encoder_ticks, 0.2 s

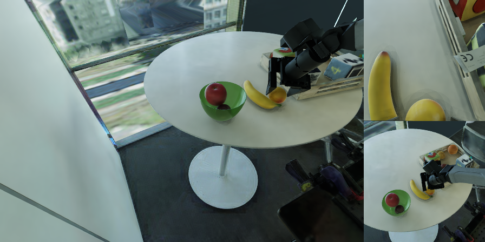R joints 7 116 87 -29 13 34, 476 45 39, 54 -16 -82, -47 -87 -15, 74. Camera 146 542 457, 66 -24 -72, -43 -90 -9
2128,3365,3033,1721,2193,2440,74

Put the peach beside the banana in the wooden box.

2128,3365,3033,1721,2193,2441,69
